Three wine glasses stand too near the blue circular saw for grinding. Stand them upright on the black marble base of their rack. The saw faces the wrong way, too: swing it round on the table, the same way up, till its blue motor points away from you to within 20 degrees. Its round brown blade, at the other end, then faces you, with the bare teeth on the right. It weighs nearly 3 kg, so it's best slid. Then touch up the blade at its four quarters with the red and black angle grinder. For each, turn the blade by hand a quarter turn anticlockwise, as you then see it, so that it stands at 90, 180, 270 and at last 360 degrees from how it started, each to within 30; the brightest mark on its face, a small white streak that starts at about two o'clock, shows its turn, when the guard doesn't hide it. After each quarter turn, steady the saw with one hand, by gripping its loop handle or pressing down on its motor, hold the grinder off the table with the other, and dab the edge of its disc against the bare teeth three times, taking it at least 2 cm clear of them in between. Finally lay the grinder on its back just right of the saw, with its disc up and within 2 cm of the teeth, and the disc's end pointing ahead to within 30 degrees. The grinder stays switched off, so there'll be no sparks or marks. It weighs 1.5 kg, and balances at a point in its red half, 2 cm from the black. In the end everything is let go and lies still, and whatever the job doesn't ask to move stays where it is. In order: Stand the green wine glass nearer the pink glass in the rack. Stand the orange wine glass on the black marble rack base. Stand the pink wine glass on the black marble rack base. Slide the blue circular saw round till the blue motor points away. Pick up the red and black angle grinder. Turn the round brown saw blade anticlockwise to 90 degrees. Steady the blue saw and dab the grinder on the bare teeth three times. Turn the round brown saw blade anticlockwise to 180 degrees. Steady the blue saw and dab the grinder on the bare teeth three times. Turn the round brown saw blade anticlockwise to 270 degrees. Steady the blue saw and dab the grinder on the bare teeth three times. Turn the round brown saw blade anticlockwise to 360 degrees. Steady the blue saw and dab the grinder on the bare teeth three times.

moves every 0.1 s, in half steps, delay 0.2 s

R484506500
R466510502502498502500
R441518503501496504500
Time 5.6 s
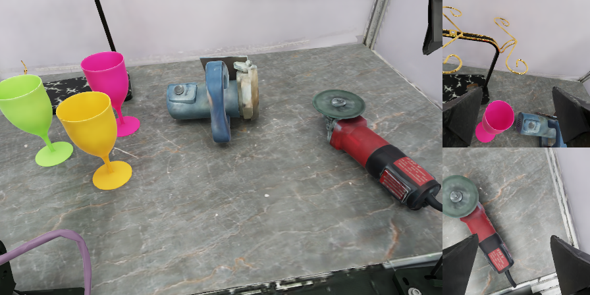C543 R586551357518562576598490485088 L427521379504499600591458496088

R429522505503498504500
R425522507505502505500
R426524509509506505495
R426522511511508505495
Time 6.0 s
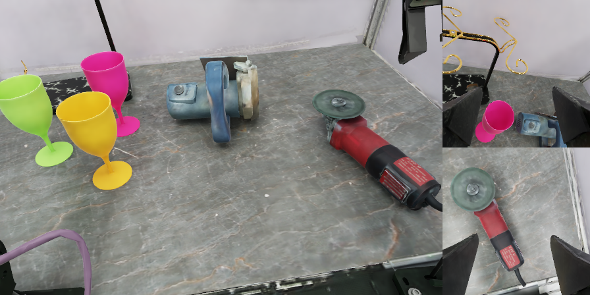C543 R577554356512563577599490492088 L427521379504499600591458496088

R428518513515510506500
R452506514515512506500
R452508514515512506500
R446510511517512508500
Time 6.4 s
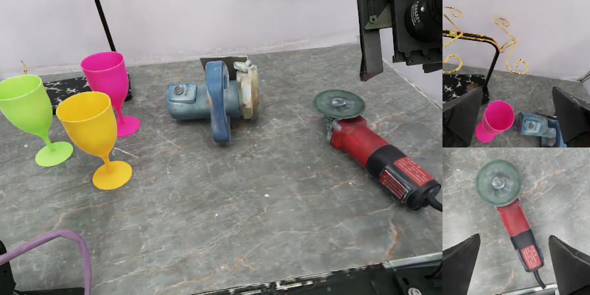C543 R562560355507563577600491499084 L427521379504499600591458496088

R428518509517508506500
R444514509513508506500
R448512512515510506495
R444510511517510508495
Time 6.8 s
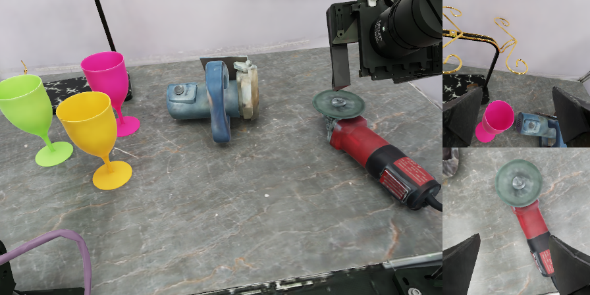C543 R552564355505561579600492500084 L427521379504499600591458496088

R429518505519508508500
R445514505515506506500
R447514506517508506500
R443512507519510506500
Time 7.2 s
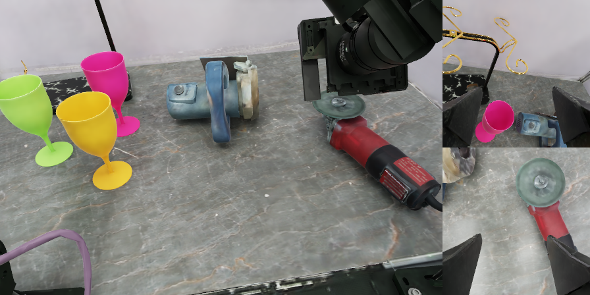C543 R542568354502559581600494502079 L427521379504499600591458496088

R425520503521506507500
R443516503517506506500
R447512506517508508500
R443508505519510508500
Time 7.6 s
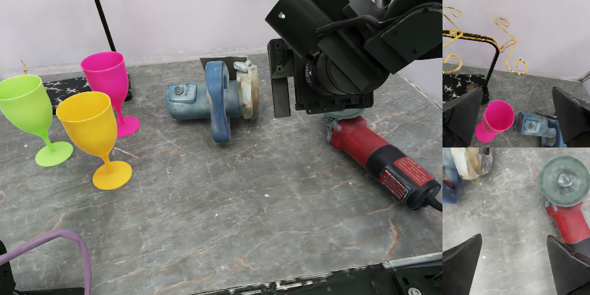C543 R531573353500555583600494503079 L427521379504499600591458496088

R425516501521506507500
R439508501517506506500
R437498506521506511494
R431492508525508513494
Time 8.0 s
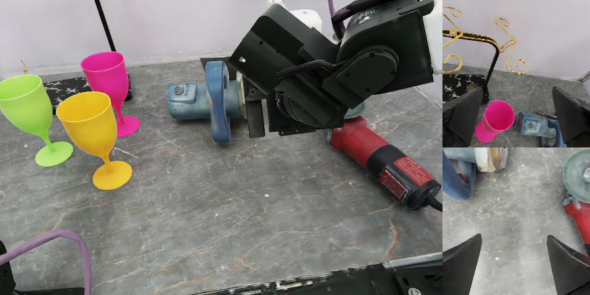C543 R523579351500553585600493505079 L427521379504499600591458496088

R413498503525504513495
R429492505521504513500
R429490505523506513500
R425486507524506515500
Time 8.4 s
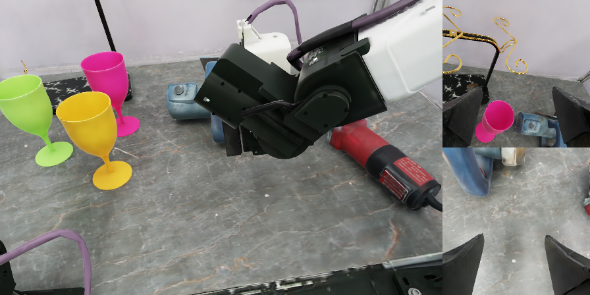C543 R513585349498549587600493506074 L427521379504499600591458496088

R407494503525504513500
R429494501521504511500
R431492504521506511495
R425490503523506513495
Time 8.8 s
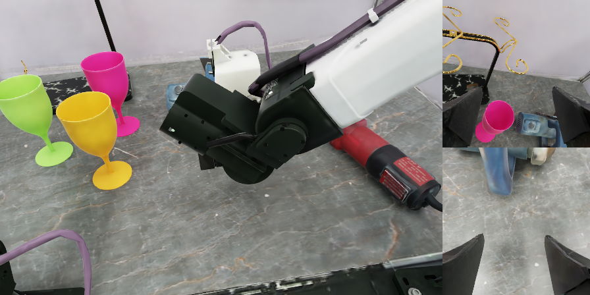C543 R503589348495544590599494508073 L427521379504499600591458496088

R407496501525504513500
R430496499521504511500
R432496500521504511500
R427490501521506511500
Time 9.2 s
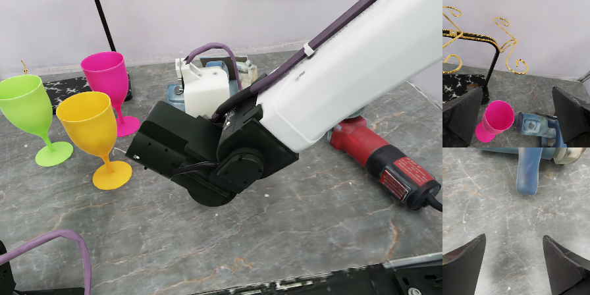C543 R494592347493539592599496509069 L427521379504499600591458496088

R409494501523504511500
R430494497519504506500
R436496498520504504500
R432492500522504505500
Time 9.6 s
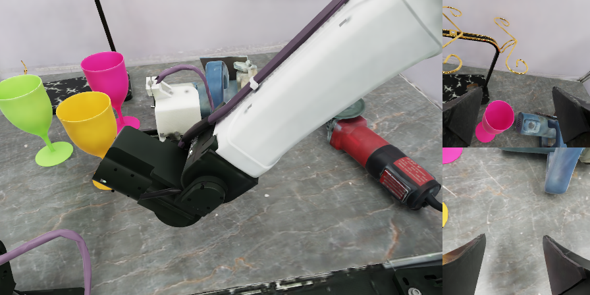C543 R481596346491534594599499510069 L427521379504499600591458496088

R411496499523502507500
R432494496520502504500
R434496496520502502494
R430490499520504502494
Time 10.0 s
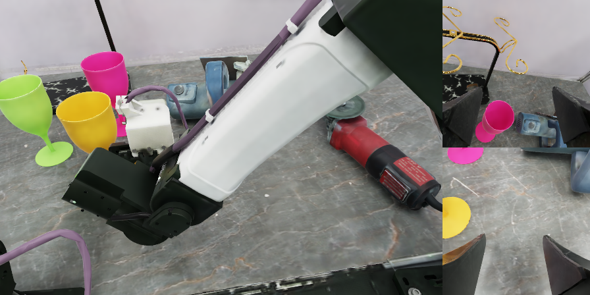C543 R470600345489528595599500512069 L427521379504499600591458496088

R415490500521504507495
R434492498518504504500
R448492496516504502500
R454486498516506502500
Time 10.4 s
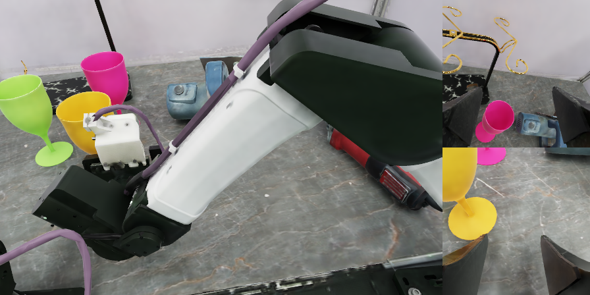C543 R459603345487522597599500514064 L427521379504499600591458496088

R452482500516506504500
R458486499514506504500
R470490496510504501500
R474488497510504501500
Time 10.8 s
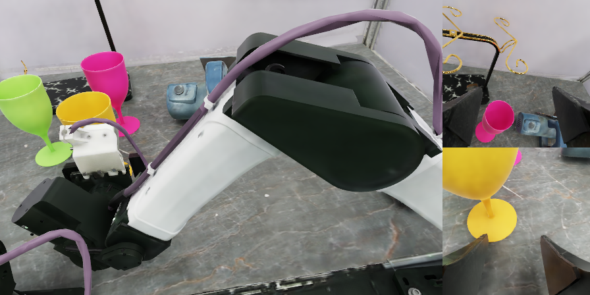C543 R452604345486517597599500514063 L427521379504499600591458496088

R476486497508504503500
R476488497508506503500
R476490495508504503500
R479490493508504503500
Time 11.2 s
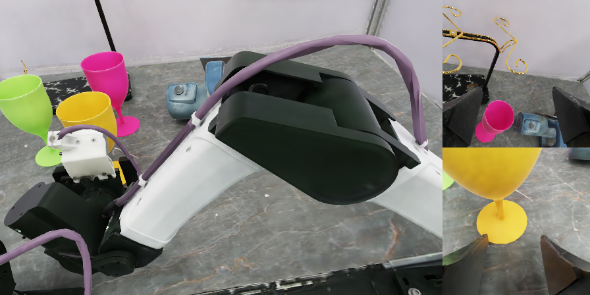C543 R448604345485515598599500515063 L427521379504499600591458496088

R487492494506504501500
R491490495504506500500
R493486495504506502500
R495486495504506502500
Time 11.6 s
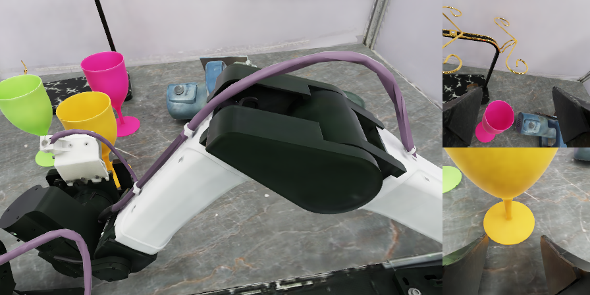C543 R446605345485513598599500515063 L427521379504499600591458496088

R499492494
R499494494
R499496494
R500498496
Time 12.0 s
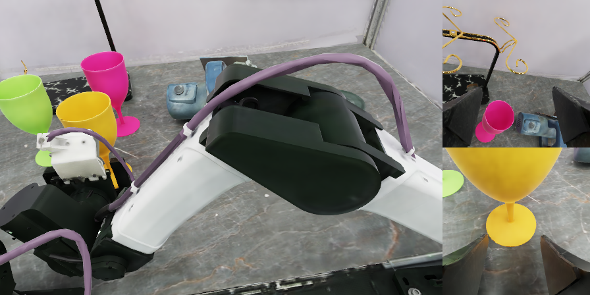C543 R445604345486512598599501514063 L427521379504499600591458496088

hold
hold
hold
hold
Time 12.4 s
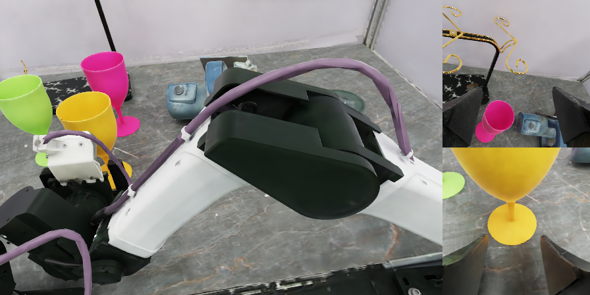C543 R445603344488511599599501512063 L427521379504499600591458496088

hold
R497504510502502498495
R494506517504506499495
R490506529508510501492
R491504537508512503495
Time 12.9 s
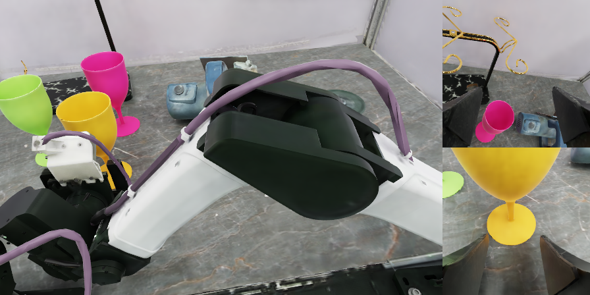C543 R445604344488511599599500512061 L427521379504499600591458496088

R495498540507514505500
R499490538507512505500
R501486538505512507500
R502486534503510506500
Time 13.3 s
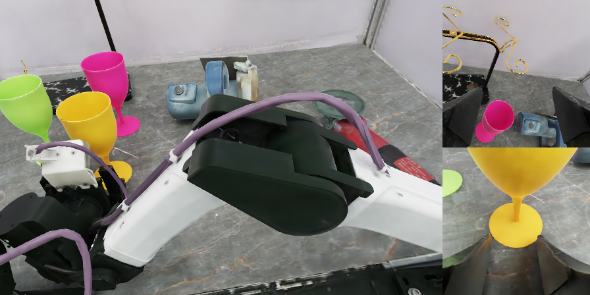C543 R443607346492508599600498509055 L427521379504499600591458496088

R502488532501510506500
R502490532501510504500
R504494533500510504500
R504500529500508500500
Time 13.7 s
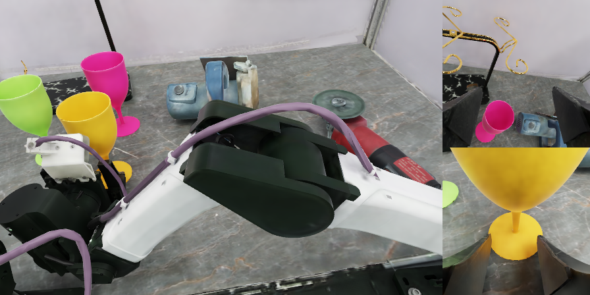C543 R442605350496506600600500504055 L427521379504499600591458496088

R505504523500506498474
R504504517500504500474
R504504515500502500482
R504500513
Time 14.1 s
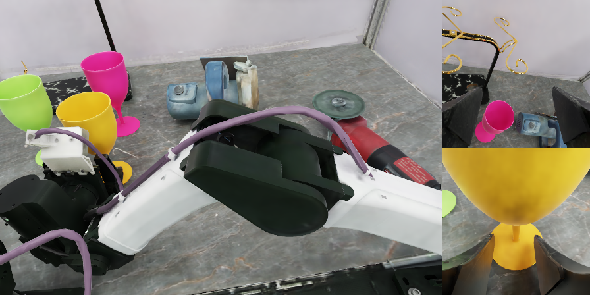C543 R442604352500505600600500500039 L427521379504499600591458496088

R502498512
R502498512
R503498510
R499498506500498502471
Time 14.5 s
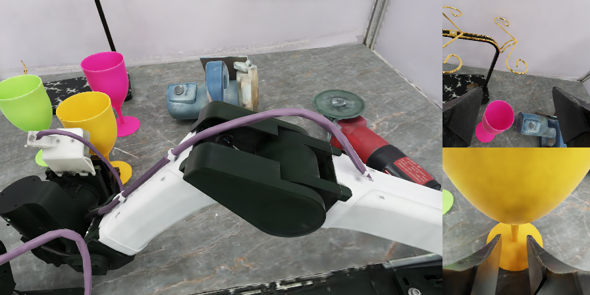C543 R442605352501505600600499500029 L427521379504499600591458496088

R498498502500498502471
R496498498500498502483
R496500498500498500493
R496500498500498500493
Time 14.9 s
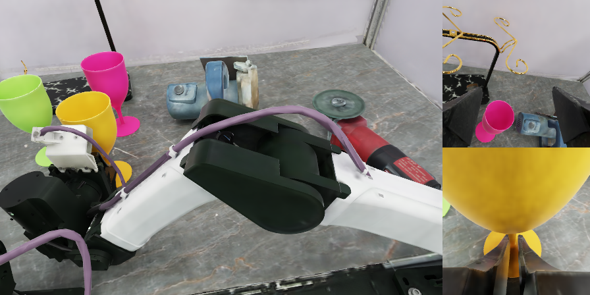C543 R443605354502505600600500498008 L427521379504499600591458496088

R496500498500498500493
hold
hold
hold
hold
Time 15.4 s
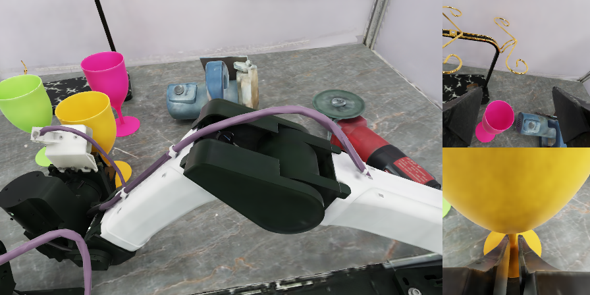C543 R443605354501505600600500499008 L427521379504499600591458496088

R500500498500498500509
hold
hold
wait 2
R502500498500500500540
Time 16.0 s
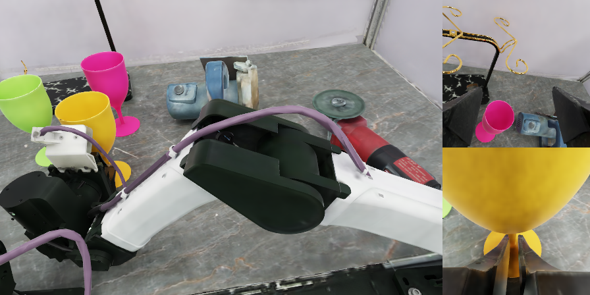C543 R443605354500505600600500500008 L427521379504499600591458496088

R502500498498500500540
R500498498500500500532
R500494500
R498490500
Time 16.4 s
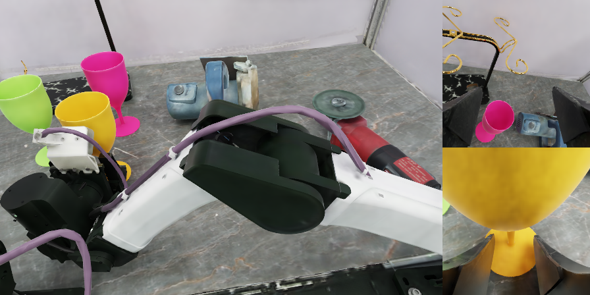C543 R443606354500505600600500500047 L427521379504499600591458496088

R498492502
R498492500
R498492500
R498484486500496502506
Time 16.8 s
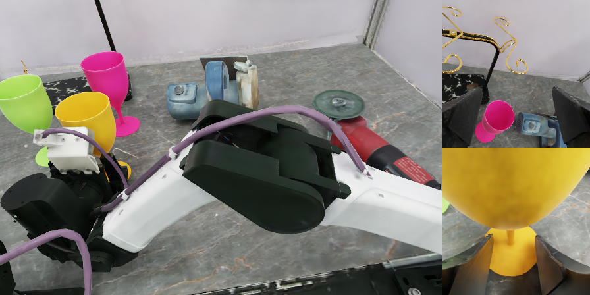C543 R443606354500505600600500500050 L427521379504499600591458496088

R497476473500492502506
R500460450500484502509 L488508502496498501500
R493440427500476504505 L475514505492496503500
R489436424499476508500 L475516505492496503500
R498436433499478508500 L453528508485494504500
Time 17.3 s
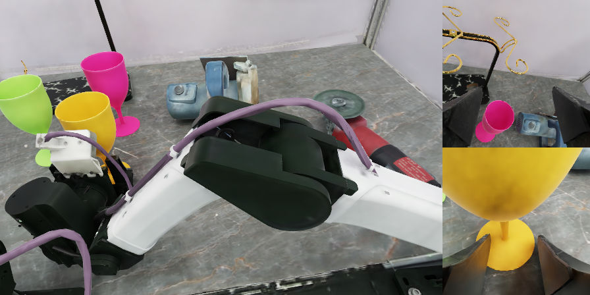C543 R445606351497506600600496503058 L427521379504500600591458496088

R517446448495480505500 L440532511483494508500
R535460458494484501500 L428536511479492509500
R552468470490488499500 L427534507480492514494
R565474478488492497500 L432526500482496516494
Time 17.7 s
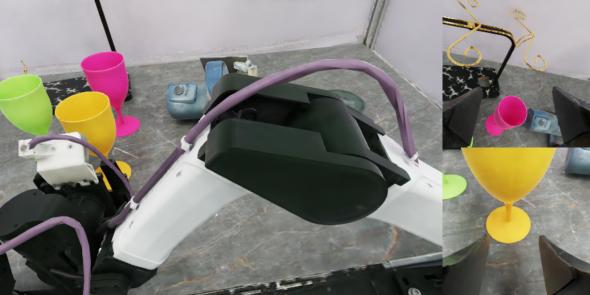C543 R446599341487507599599496514060 L420526380499507600591458503088

R579486484487496492500 L428522495484496518500
R562494490489498495500 L448510498490500517500
R565498494489500493506 L449512492492500519500
R573502497487500490506 L447514485491502521500
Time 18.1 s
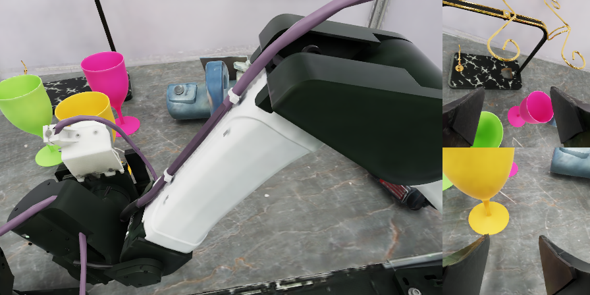C543 R457594338483512598598493518060 L406535380491520598592463516083

R593502499486500484500 L432520479491498525500
R570496501489500489500 L445518485491500521500
R572492505489502491500 L452524480493504523495
R579496510487504488500 L453532472493506525495
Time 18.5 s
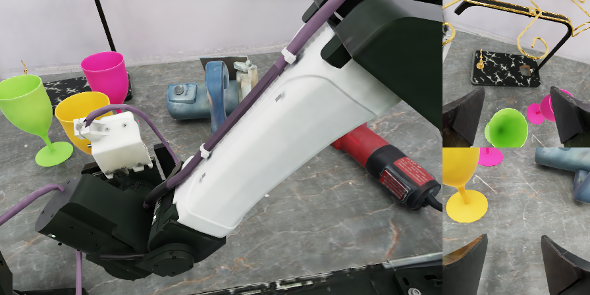C543 R468593337482519596597488521065 L396538377486524596593471521083

R599502514486504484500 L442542463495504528500
R579498514490506487500 L457534471497504524500
R579496512489506489500 L466524468503508529500
R581500512488504486500 L468514464508512533500
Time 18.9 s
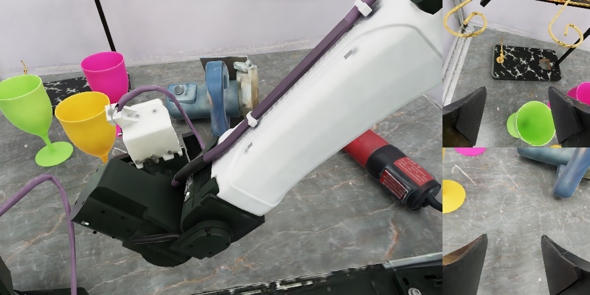C543 R479592337483526595596484522065 L387545372482528594595480524078

R601504513486504480500 L460520453509512537500
R581500512490504485500 L468508464508512533500
R577496512490506487506 L484514468510518533495
R581502510488504484506 L494520467514524536495
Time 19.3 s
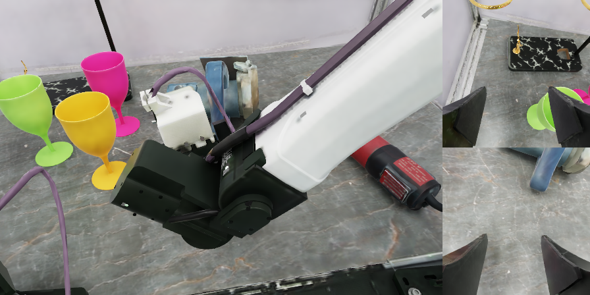C543 R491590339485532594595480522065 L380553365480528594596489524078

R601506513486504480500 L495538455514526536500
R583502512490504485500 L496524467512522532500
R579500512490504483500 L511522479514528530500
R581504510488502480500 L522526485516534530500
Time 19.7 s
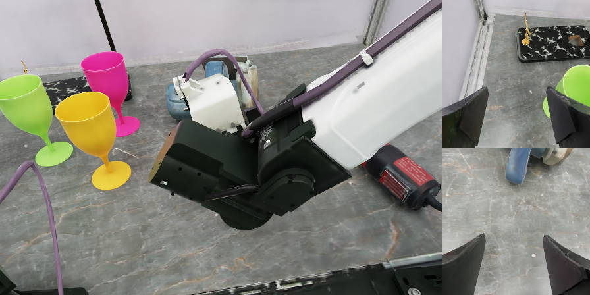C543 R503589340488538592595476522070 L377561358482525595598498519073

R601508511487502474500 L529548479515536526500
R586506509489502478500 L522536483511528522500
R582504508489502478500 L529536494510532517494
R584508506487500476505 L536540500510534517494
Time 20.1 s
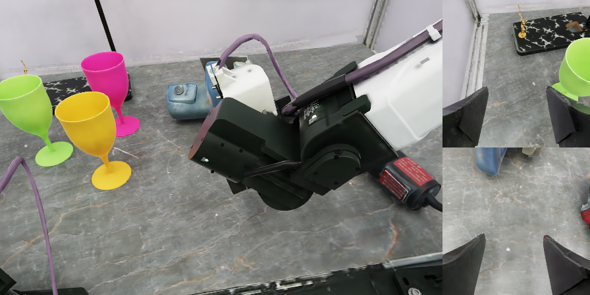C543 R514588342491544590594473523070 L378569354491520598600505509073

R602514509485502472500 L542560501510536513500
R584512504489502476500 L536550498509528509500
R582510504487500476500 L538544505509528507500
R587514501485498474500 L537536511511530509500
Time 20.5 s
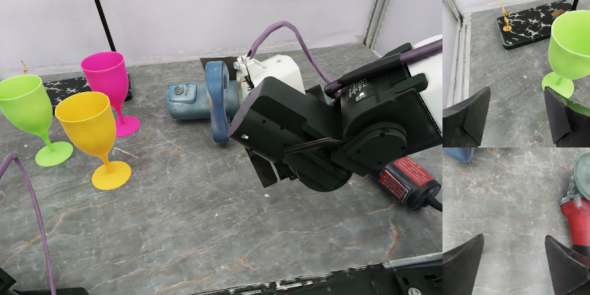C543 R524587343494548587592469523074 L382576353501518598600507497068

R604516503483500472500 L545552514507534505500
R583514500487498476500 L541544511506528503500
R579516498487498476500 L546540516508530503495
R583522496483496474500 L550540520510530503495
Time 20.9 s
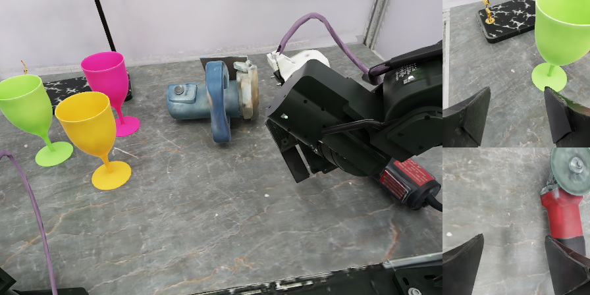C543 R536587344498554584591465524074 L387586354512517598599505487068

R595524496483498472500 L554552523506532499500
R581518496485498476500 L546542518506528499500
R567518494485494478506 L538526517508524503500
R557522493485494478506 L532518516509522505500
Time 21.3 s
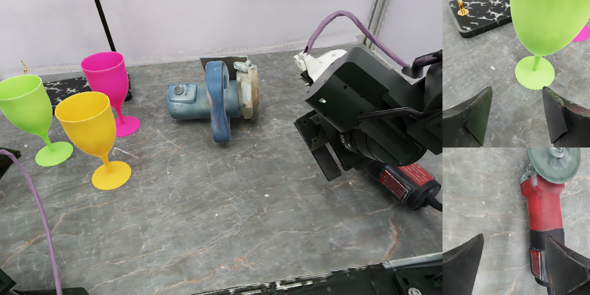C543 R548588344502558581588461526074 L393596356524517596597500476063

R556524491486496480500 L532518516510522503500
R548522490488496482500 L531518514508520501500
R541518491488496484500 L525512513508518501500
R535516494490498485500 L521504513508516501500
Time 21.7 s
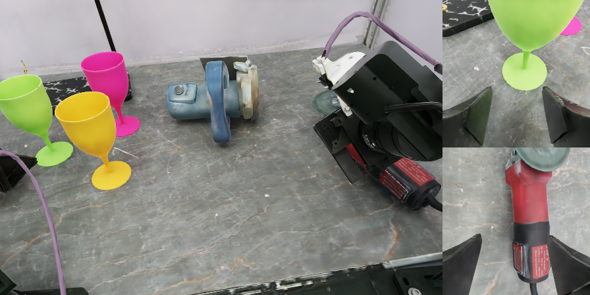C543 R557590344504562579585457529080 L398603359532517593595498468063

R531516494490498487500 L517502512508516501500
R529516494492498487500 L515500512508514501500
R529516494491500489500 L514502514508514501500
R529514494491500489500 L514502514506514501500
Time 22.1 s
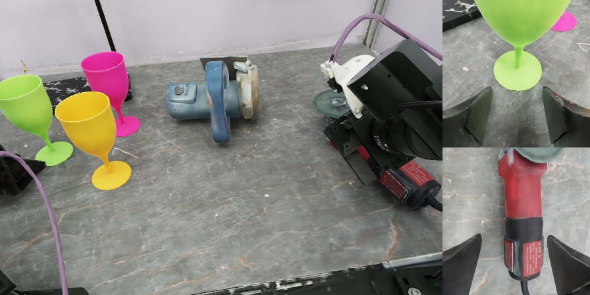C543 R561590343505564577584455531080 L401606360536516592593497464063

R523514495493500491500 L513498512506512501500
R517514496493500491500 L509494509506510501500
R513514496493500491500 L507492507506510501500
R510510497495502493500 L507494505504510499500
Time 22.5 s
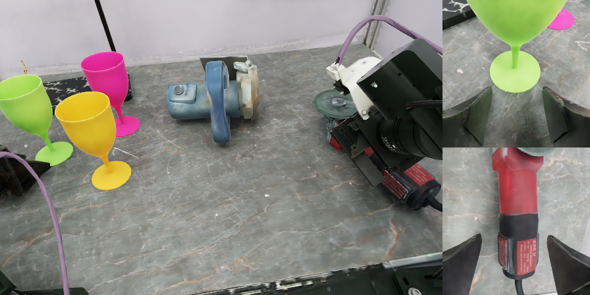C543 R564591343506565576583454532080 L402607361539516591592497461063

R510510497495502493500 L507494505504508499500
R510510497495502493500 L507494505504508499500
R508510497495502493500 L508496503502508498500
R506508497497502496500 L506496503502506498500
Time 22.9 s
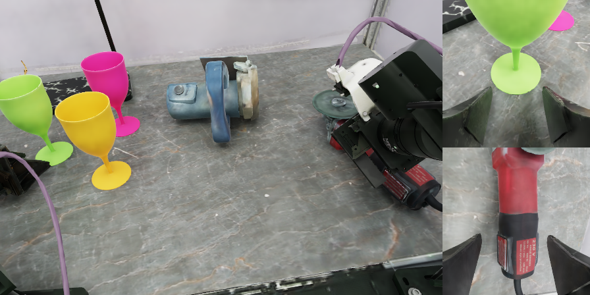C543 R565591343506565576582454533080 L402607361540515591592498460063

R502504498 L504498500
L504502499
L502502498
hold
